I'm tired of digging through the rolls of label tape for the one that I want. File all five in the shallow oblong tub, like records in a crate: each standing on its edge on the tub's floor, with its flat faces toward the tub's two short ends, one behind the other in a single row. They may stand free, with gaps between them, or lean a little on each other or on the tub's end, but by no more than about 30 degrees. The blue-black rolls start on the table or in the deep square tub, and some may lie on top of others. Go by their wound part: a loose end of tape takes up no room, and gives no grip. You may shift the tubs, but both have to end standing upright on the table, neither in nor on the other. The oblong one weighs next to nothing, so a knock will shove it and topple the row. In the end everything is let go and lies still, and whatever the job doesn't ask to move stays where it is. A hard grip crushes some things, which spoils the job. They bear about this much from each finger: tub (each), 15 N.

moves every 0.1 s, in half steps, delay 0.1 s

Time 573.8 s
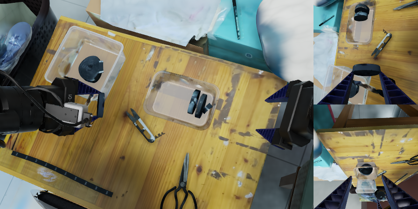C572 R524687290452586517466500406065e565596220 L437685300560577521484537408055e348587277

L584500518473492463490
L582502519475498469490
L585500522477506479490
L582502520476510485490
L583508522482520492490
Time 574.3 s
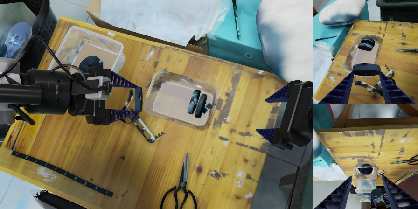C572 R524687290452586517466500406065e565596220 L460685302580560504495513401055e361595286

L580522519485528495490
L568540522491532498490
L552560521497530503490
L526556517499518504490
L511542514
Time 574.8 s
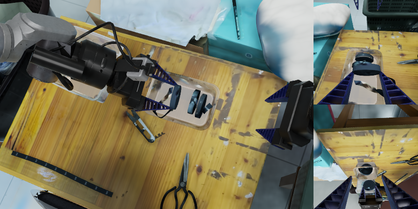C572 R524687290452586517466500406065e565596220 L479694305580556477472501404055e392597298

L499526506e500530492
L500508500e492516494
L501498506
L499500504
hold
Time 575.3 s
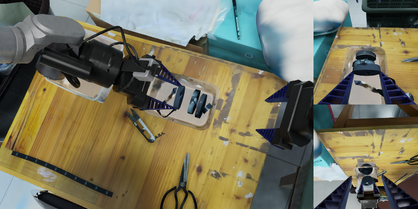C572 R524687290452586517466500406065e565596220 L479698306579556476471501404055e395603297

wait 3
L502504502
L504510501
L505512497
L505508497e492520492
L506506499e490524490
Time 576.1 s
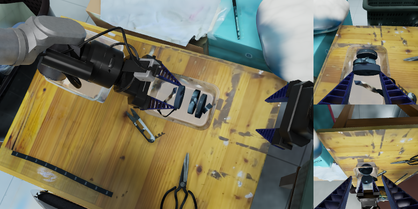C572 R524687290452586517466500406065e565596220 L480700306579557476471501404055e395605296

L507506505
L505510503
L505508497
L506508499
L506510499500500498490e498522490
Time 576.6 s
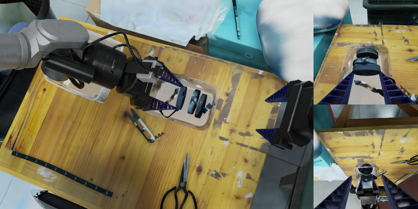C572 R524687290452586517466500406065e565596220 L480702307579556477471501404055e394609295

L508510498e495526489
L506506501
L508504498
L505510497
L507512496
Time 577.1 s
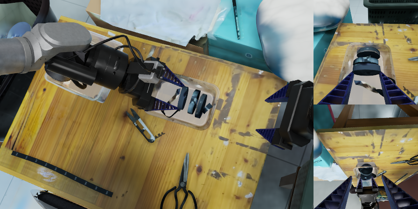C572 R524687290452586517466500406065e565596220 L481704307580556477472501404055e394612293

L506508499
L504506499
L502510498
L503512495
L503510497
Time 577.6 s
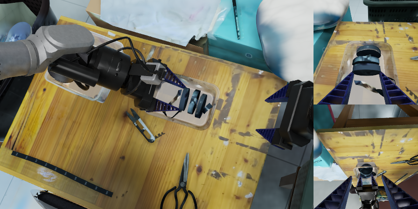C572 R524687290452586517466500406065e565596220 L482707307580556477471501404055e396615292

L503506497e498516490
L502506498e498516490
L504504501
L504506499
L503506497
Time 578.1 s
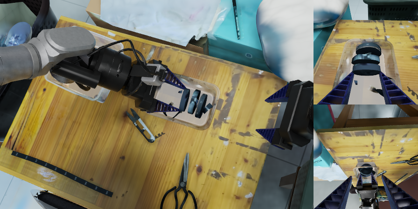C572 R524687290452586517466500406065e565596220 L482708307580556477471501404055e397618290

L500500500
hold
hold
hold
L500500500500500500514
L500502500500500500508
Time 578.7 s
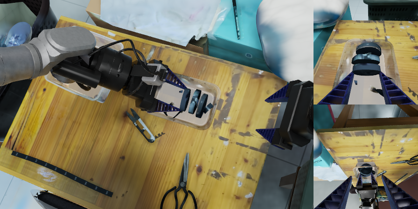C572 R524687290452586517466500406065e565596220 L482708307580555477471501404056e397618290

L500502500500500500505
hold
hold
hold
L502476498500500500516
L500452500500500500516
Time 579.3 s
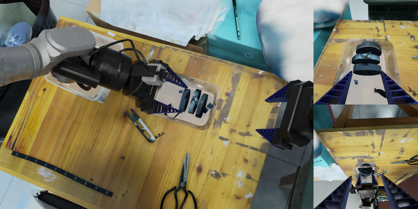C572 R524687290452586517466500406065e565596220 L482708307580556477471501404066e396616291

L484422510501504506509
L470406511501510512500
L436424527505516530500
L407452533508520545500
L390476547515516558500e516400515
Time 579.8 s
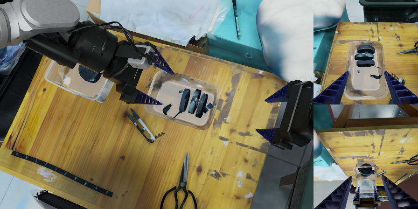C572 R524687290452586517466500406065e565596220 L471691310567569472464496407077e391595298

L386492550518512564500e520424506
L390494547524508569500
L390496547531506575500
L395494542538508578500
L393496542545508580500
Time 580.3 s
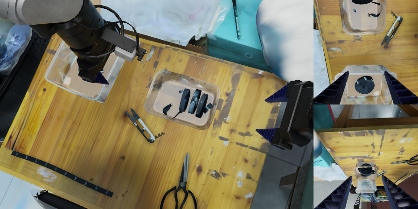C572 R524687290452586517466500406065e565596220 L436690325499600492462492408077e400578300

L407496535543512574500
L422496528539514565500
L454502514523508540500
L480506502510502516500
L493502506505500505500e486526501
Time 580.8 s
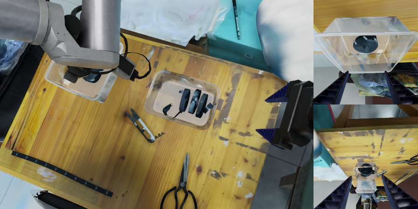C572 R524687290452586517466500406065e565596220 L419689332454586522457500410077e411583299

L500504498e478528503
L501504496
hold
hold
hold
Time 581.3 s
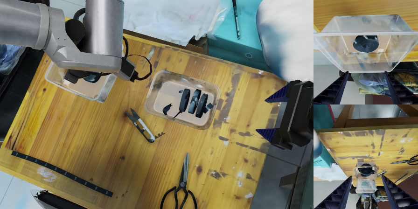C572 R524687290452586517466500406065e565596220 L419690331454586522457500410077e410587299

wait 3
L500516502
L498532502
L500548498498502500500
L500554498500504500500e494560491
L500556498e492566490
L500558492
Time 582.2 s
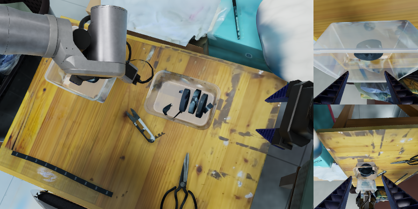C572 R524687290452586517466500406065e565596220 L418701332454586523455501411077e410596298

L503544497
L502536498
L500524498e498530490
L500514498e494526493
L503508495498500498460
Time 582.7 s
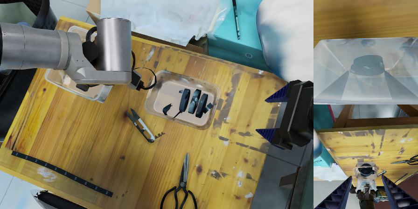C572 R524687290452586517466500406065e565596220 L419708332454586524455500411077e411604296

L502502498498500500460
L500502500500500500460
L502502500500500500460
L503502497500500500460
L502478498
